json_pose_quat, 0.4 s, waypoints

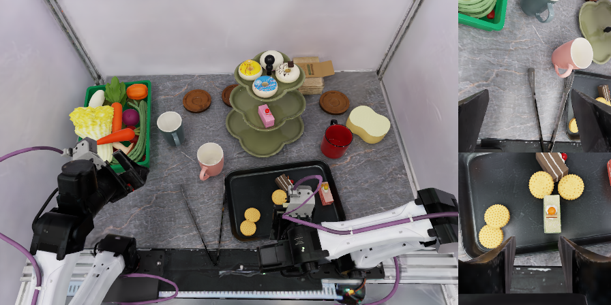R 100 -139 122, 82 5 -57, 2 -100 -6, 49. L 176 267 230, 83 -8 -55, 22 -87 45, 92. Camera -167 -26 940, 50 5 -86, 2 -100 -5
{"right": {"position": [0.100, -0.139, 0.122], "rotation": [0.030, -0.886, 0.004, -0.464], "gripper": 0.049}, "left": {"position": [0.176, 0.267, 0.230], "rotation": [0.153, 0.856, 0.208, 0.448], "gripper": 0.092}}

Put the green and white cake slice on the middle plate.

{"right": {"position": [0.107, -0.156, 0.100], "rotation": [0.002, -0.877, -0.010, -0.481], "gripper": 0.048}, "left": {"rotation": [0.152, 0.856, 0.207, 0.449]}}
